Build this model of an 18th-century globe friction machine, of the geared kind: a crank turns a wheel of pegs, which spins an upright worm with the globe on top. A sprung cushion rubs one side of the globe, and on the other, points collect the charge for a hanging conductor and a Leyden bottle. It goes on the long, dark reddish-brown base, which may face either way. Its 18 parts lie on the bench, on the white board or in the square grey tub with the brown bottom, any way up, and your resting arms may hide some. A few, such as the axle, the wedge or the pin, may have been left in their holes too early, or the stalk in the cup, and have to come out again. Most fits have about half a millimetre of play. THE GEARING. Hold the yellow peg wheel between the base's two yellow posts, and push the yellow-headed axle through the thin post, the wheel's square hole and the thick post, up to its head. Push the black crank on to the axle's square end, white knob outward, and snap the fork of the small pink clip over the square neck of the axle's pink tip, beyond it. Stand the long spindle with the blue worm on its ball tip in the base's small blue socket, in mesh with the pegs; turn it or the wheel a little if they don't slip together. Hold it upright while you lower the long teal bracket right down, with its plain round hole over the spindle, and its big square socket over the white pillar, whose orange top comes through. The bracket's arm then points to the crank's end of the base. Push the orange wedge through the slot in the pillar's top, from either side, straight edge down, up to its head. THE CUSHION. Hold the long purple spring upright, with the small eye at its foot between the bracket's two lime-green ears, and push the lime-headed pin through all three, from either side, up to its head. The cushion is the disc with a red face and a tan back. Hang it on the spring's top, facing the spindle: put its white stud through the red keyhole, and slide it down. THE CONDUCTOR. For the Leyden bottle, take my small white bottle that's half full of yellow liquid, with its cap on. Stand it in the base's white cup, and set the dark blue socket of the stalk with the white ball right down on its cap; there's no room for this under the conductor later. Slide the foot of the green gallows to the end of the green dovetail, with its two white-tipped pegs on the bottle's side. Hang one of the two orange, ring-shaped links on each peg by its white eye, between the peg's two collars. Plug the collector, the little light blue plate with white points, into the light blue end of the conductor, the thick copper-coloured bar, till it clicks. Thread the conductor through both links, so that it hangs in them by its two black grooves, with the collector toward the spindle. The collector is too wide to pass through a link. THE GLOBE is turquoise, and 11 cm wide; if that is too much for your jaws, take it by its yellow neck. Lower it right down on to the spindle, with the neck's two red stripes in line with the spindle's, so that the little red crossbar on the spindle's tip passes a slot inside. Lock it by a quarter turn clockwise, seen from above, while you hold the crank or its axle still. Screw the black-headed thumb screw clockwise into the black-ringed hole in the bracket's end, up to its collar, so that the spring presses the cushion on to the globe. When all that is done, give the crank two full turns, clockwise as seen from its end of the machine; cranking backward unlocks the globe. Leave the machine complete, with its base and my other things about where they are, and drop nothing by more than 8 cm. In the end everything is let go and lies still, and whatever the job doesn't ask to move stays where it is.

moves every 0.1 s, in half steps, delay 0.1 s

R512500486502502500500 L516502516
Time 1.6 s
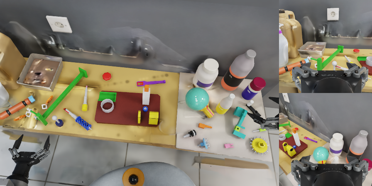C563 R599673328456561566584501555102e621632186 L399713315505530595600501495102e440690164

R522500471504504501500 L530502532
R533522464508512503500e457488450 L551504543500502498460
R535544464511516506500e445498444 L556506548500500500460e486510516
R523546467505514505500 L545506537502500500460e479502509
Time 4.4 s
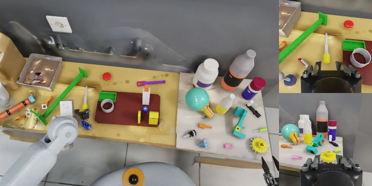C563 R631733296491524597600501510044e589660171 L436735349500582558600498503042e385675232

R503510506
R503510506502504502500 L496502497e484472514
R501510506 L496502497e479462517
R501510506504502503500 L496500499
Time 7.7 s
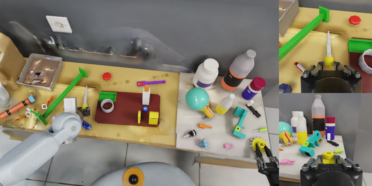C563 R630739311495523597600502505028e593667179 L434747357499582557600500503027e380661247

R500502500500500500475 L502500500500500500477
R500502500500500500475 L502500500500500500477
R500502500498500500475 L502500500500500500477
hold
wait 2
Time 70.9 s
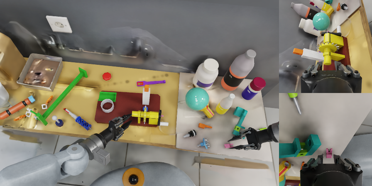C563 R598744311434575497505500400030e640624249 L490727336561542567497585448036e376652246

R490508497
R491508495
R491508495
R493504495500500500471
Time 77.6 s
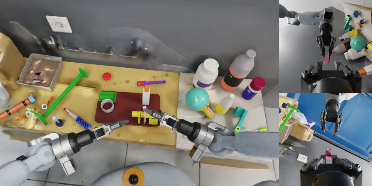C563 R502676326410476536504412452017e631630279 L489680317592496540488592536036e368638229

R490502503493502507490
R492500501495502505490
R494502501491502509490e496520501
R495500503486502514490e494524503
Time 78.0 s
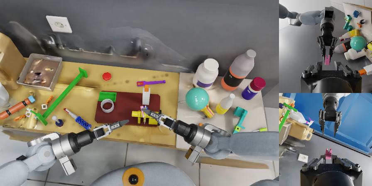C563 R501676326412474539508410457017e630633281 L489680317592496540488592536036e368638229

R498502500491502509490
R498502498
hold
hold
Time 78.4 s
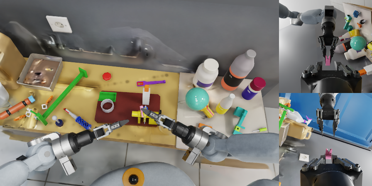C563 R500676327413472541511408462017e629635282 L489680317592496540488592536036e368639229

hold
L513498506
L527496512
L535494513500498500500
L533494511
L522494503
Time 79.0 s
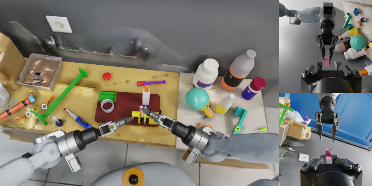C563 R500676327413472541512408462017e629635282 L494679319591497541487592536036e369640233

L518496502
L520498505
L522498503
L512498502
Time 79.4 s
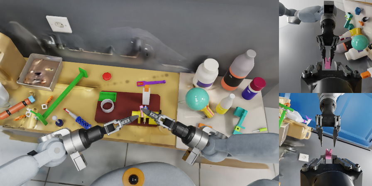C563 R500676327413472541512408462017e629635282 L498679321591497541487592537036e369642236

L510498501
L512500504
L514500504
L514500504
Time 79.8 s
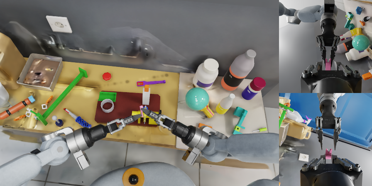C563 R500676327413472541512408462017e629635282 L500679321591496541487592537036e370643237

L510500503
L504500501498500502464
L500500500498500502464
L500498498500500500476
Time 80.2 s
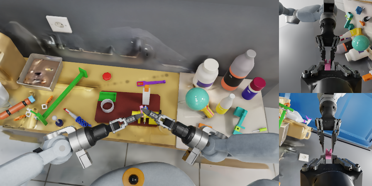C563 R500676327413472541511408462017e629635282 L502679322591497541487592536020e371643239

L498500500500500500485
L498500500500500500485
L498500498500500500485
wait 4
R500500502500500500514
R500500502500500500513
R500502502500500500511
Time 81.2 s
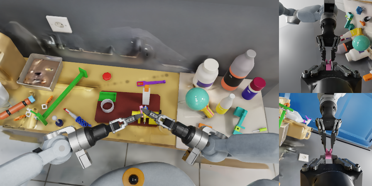C563 R500676327413472541512408462022e629635282 L501679322591497541487592536016e370643239

R500500500
hold
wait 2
R513504494
R526508487
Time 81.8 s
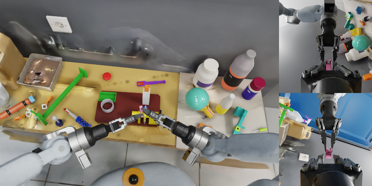C563 R501676326413471541512409461029e629635281 L501679322591497541487592536016e370643238

R538518485
R543520482
R545520482
R545520482
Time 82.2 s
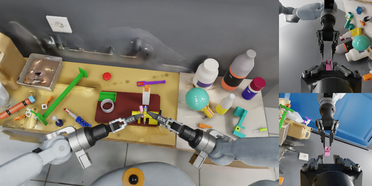C563 R507678323413471541512409461029e631633277 L501679322591497541487592536016e370643239

R540518489501500490500 L498500500506504501490
R535516495500502482500 L494500497514510504490
R531508522503500476500e524464445 L501502506519514507490
R523506540506496473500 L512500516523514507490
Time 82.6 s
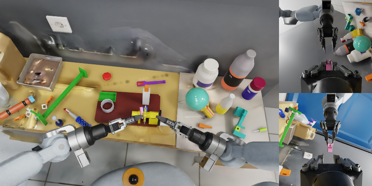C563 R515682321411479540504408461029e635629271 L502679321593496535487589543016e371643240

R518508563510494473505 L525498522525514508490
R510514570510492475505 L529496526523514505490
R508514574511492477500 L531494526522512505490
R506518572513490478500 L534498529523512507490
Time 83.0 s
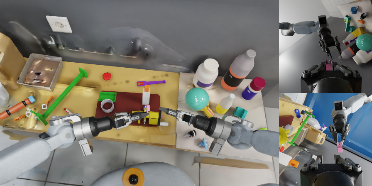C563 R517685332406495534489410457033e636625267 L507679324597496524489580558016e375645250

R508522574513488478500 L542496530525514506490
R510520570513488480500 L538496532522512505490
R519516565515486478500 L544500534525514506490
R526516562517482476500 L555500538531518508490e553516570
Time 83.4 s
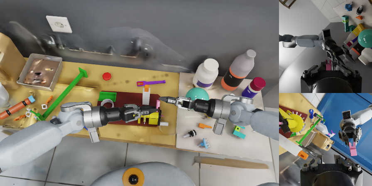C563 R519690344403508524480417448033e634627272 L516679328599497513492569572016e381647262

R520504547512488486500 L536496531520512505490e536514543
R528494534514488486500e497508506 L530494530520510503490
R539492524517480478500e500504502 L542506530527516508490
R553472524521480479500 L549498527529518508490
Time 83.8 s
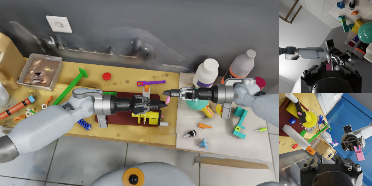C563 R524692351403520513476426437033e633627276 L526680333600501501499555584016e390649272

R555458512523478479500 L533500527529516508490
R555450498523478481500 L516502516523512505490
R551442493523480483500 L508500513518510504490
R537458495516488488500 L501502508512506504490
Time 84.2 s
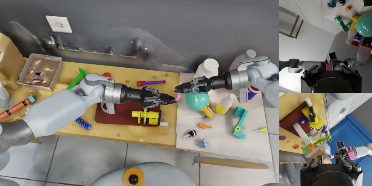C563 R534685350406534500478440423033e634625274 L533680336599506490507538592016e399647282

R530454490517488490500 L499498506
R532458476518482488500
R527454482516486490500
R518462484514488490500
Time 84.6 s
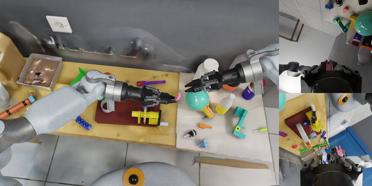C563 R541677347410543494482451415033e636623270 L533680337599508489508535593016e400646283

R515468482513488492500
R510472485513490494500
R510480489511492495500
R505486493506494499500
